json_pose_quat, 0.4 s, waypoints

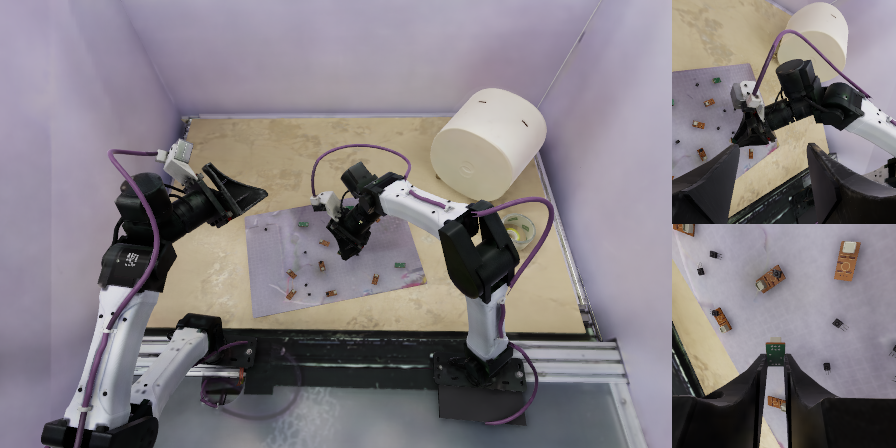R 251 15 61, -21 55 -81, 89 -22 -39, 13. L 235 188 327, 80 -53 -27, -16 -63 76, 54. Camera -139 -23 915, 48 7 -87, 8 -100 -3
{"right": {"position": [0.251, 0.015, 0.061], "rotation": [0.302, -0.779, -0.545, -0.074], "gripper": 0.013}, "left": {"position": [0.235, 0.188, 0.327], "rotation": [0.412, 0.786, 0.132, 0.442], "gripper": 0.054}}

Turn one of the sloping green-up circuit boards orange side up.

{"right": {"position": [0.266, 0.011, 0.117], "rotation": [0.464, -0.782, -0.405, -0.100], "gripper": 0.000}, "left": {"position": [0.258, 0.144, 0.292], "rotation": [0.524, 0.758, 0.105, 0.374]}}
